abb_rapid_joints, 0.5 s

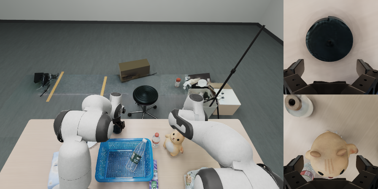R joints -1 -11 2 -143 0 132 9, 446 -245 226, -1 0 -100, -81 -59 1, 85. L joints -6 26 3 -121 2 133 -35, 517 229 53, -24 6 -97, -26 -97 0, 85. Camera -74 1 1110, 68 4 -73, 8 -100 2
T_ROB_R: MoveAbsJ [-1.2,-11.3,1.7,-143.3,0.4,131.8,9.4], vmax, fine, tool0;
T_ROB_R: g_MoveTo 84.9;
T_ROB_L: MoveAbsJ [-5.9,26.3,2.8,-120.5,2.3,132.8,-35.1], vmax, fine, tool0;
T_ROB_L: g_MoveTo 85.0;

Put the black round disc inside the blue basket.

T_ROB_R: MoveAbsJ [-2.5,-23.3,2.7,-147.2,1.5,123.8,23.2], vmax, fine, tool0;
T_ROB_R: g_MoveTo 84.7;
T_ROB_L: MoveAbsJ [-5.8,31.2,2.7,-119.1,2.1,136.6,-35.2], vmax, fine, tool0;
T_ROB_L: g_MoveTo 84.6;
